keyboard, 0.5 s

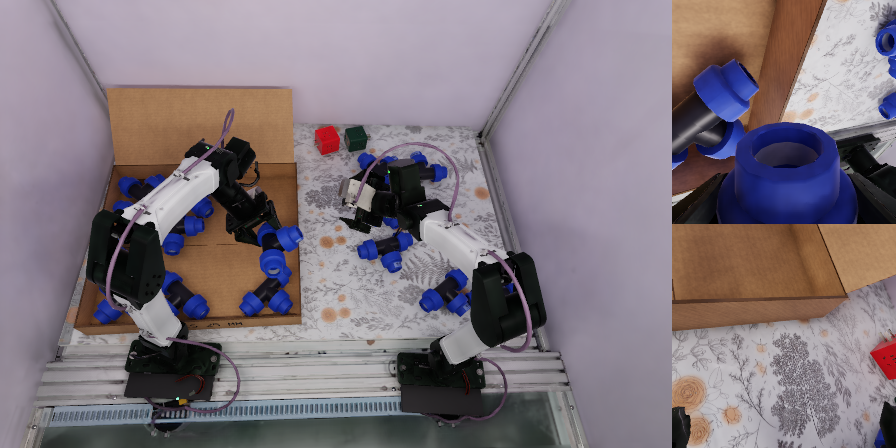R 92 820 539, -66 59 47, 21 -45 87, 92. L -94 823 435, 53 82 -22, 83 -44 35, 55. Camera 989, 6 87 50, 100 -7 0

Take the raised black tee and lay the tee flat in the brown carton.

R> d20 f23 s18 k9 q5 l18 L> a37 f14 s4 i6 e5 j11 x15
